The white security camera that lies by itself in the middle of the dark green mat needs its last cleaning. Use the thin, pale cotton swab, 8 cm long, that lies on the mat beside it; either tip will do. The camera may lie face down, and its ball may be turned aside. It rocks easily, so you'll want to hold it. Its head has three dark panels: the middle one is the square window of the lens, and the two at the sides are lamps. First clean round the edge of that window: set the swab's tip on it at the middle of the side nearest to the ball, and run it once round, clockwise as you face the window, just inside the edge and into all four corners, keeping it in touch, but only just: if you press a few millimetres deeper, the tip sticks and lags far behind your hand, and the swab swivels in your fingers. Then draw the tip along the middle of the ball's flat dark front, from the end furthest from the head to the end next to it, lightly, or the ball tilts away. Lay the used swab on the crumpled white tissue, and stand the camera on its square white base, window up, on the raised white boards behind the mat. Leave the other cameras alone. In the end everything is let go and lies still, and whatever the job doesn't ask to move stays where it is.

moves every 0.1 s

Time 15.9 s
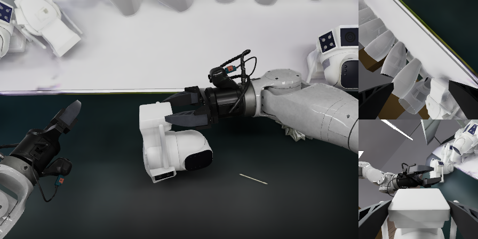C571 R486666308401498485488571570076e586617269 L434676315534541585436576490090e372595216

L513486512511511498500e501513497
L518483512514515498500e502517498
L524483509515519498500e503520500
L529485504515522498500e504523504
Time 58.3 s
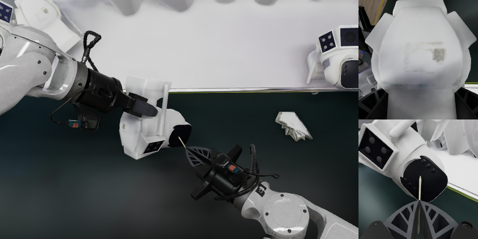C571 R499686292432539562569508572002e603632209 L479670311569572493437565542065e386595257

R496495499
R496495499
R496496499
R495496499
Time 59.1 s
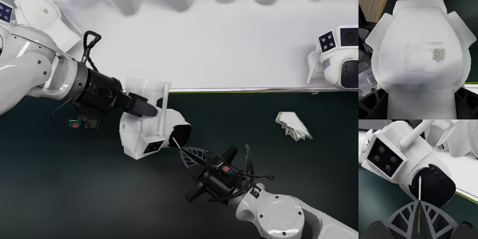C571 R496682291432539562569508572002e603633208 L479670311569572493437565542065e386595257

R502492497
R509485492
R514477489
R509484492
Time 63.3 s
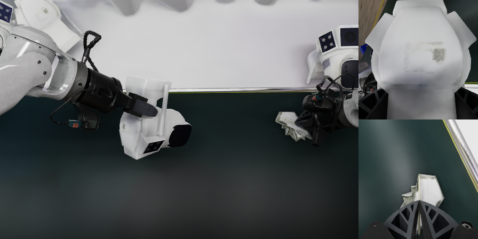C571 R574709315464592513536501593002e594580269 L479670311569572493437565542065e386595257

R500511502
R500510501
R499508500
R499505501
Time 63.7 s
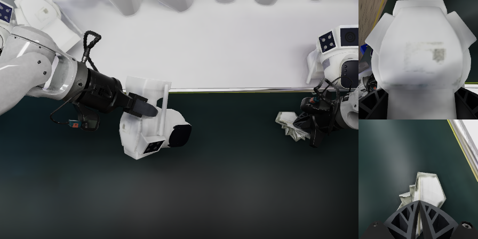C571 R574713315464592513536500593002e593582270 L479670311569572493437565542065e386595257

R499504501e493502506
R499502501501500500514e494500505
R501502499500499500513
R501501498500499500509
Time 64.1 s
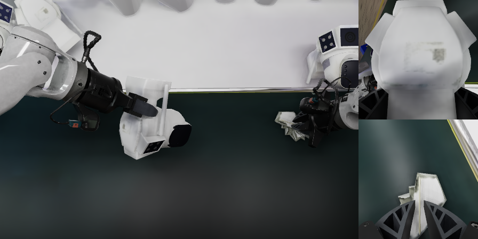C571 R574714316464592514535500594013e592583271 L479670311569572493437565542065e386595257

hold
hold
hold
R502494499
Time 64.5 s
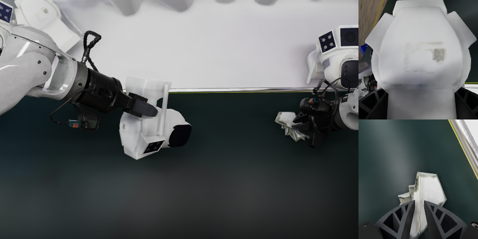C571 R574713315464592514535500594013e592582271 L479670311569572493437565542065e386595257

R503488499
R508472497
R512459495
R514453496
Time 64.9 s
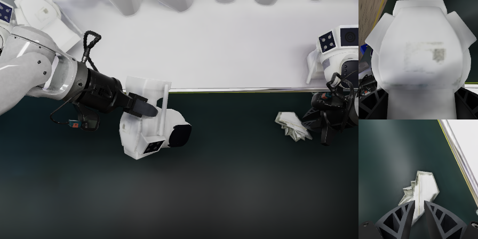C571 R577701314464592513535500594014e595573266 L479670311569572493437565542065e386595257

R512455495
R507474497
R502492499
R500501498
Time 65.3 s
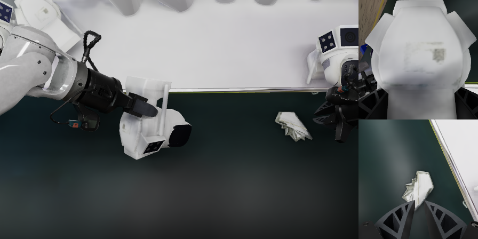C571 R580692314464592514535499594014e597566261 L479670311569572493437565542065e386595257

hold
hold
L502499501e500501500
L506498503499499497490e501503501
L512495505497496494490e503505503
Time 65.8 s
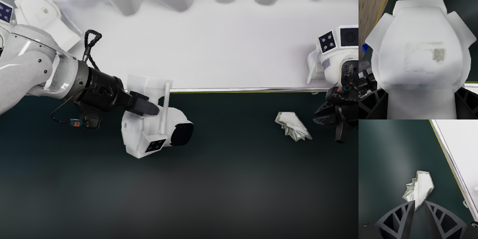C571 R580692313464592514535500594014e597566261 L480669311572570493438567541065e386596258

L518493508495494492490e505508504
L523490511494492490490e507511506
L527488514492490488490e509514507
L530487517490489486490e511518508
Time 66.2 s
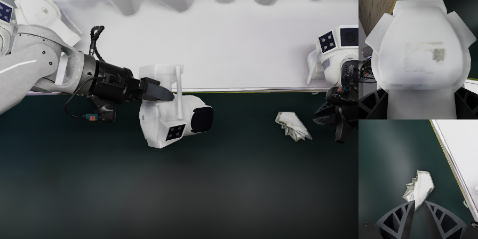C571 R580693313464592514535500594014e597566261 L490664317582556497446580526065e389600260

L531485521488488484490e513521508
L531483524486486483490e513523507
L529483528484484481490e514525505
L526482531482483480490e515527503
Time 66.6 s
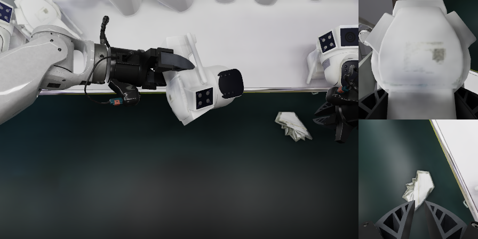C571 R580693313464592514535500594014e597566261 L501656328594533507467594499065e394609263

L520486534480482479490e516529501
L515488537479481478490e517531499
L508494538477481478490e517532497
L501499539475480478490e518532494
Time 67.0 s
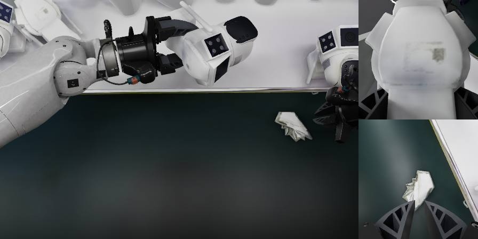C571 R580693313464592514535500594014e597566261 L505650345596507529503594466065e401621262

L494506540474480477490e518532492
L487514537474481477490e519531490
L481523534473481478490e518530488
L477530530473482478490e518528486
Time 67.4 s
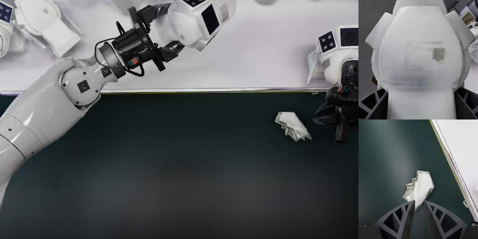C571 R580692313464592514535500594014e597566261 L498656361583492556545568442065e408632258

L474536524474482479490e518527484
L473542518476483480490e517525483
L473544512477485481490e516522484
L474545507479487483490e514519485
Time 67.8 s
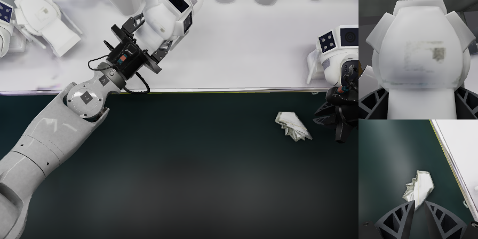C571 R580692313464592514535500594014e597566261 L487670368566493575572534440065e413641253

L477541502482488484490e512516485
L480537499485490487490e511513487
L486531497488492489490e509511489
L490522497491494492490e507507492
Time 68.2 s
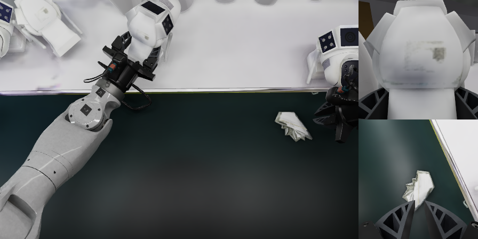C571 R580692313464592514535500594014e597566261 L476686369551499586586504449065e418646248

L496513496495497496490e504504495
L500503497e502502498
L503499499
L504497500
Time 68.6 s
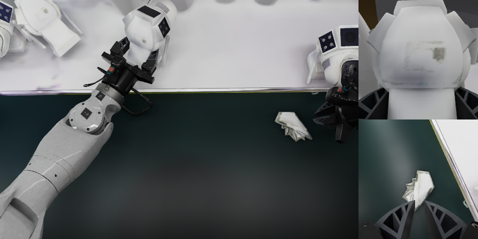C571 R580692313464592514535500594014e597566261 L475689368549501587587500451065e418647246

L504497499
L503497500
L503496500
L503497500
L502497500
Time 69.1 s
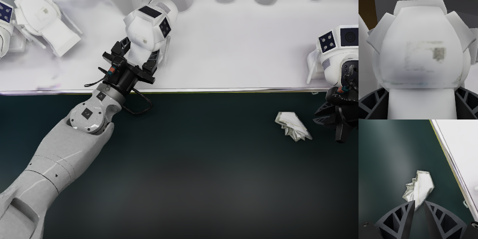C571 R580692313464592514535500594014e597566261 L476689368549501587587500451065e419647247

L501498500
hold
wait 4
L500505498
L500510496
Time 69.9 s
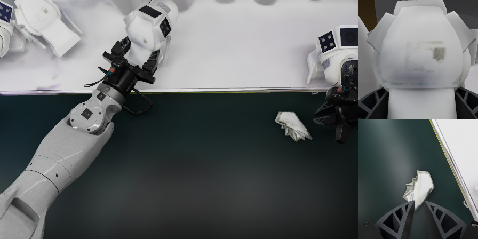C571 R580692313464592514535500594014e597566261 L476689368550500587587500450065e419647247

L500511496
L500511495
L500512494
L500511495
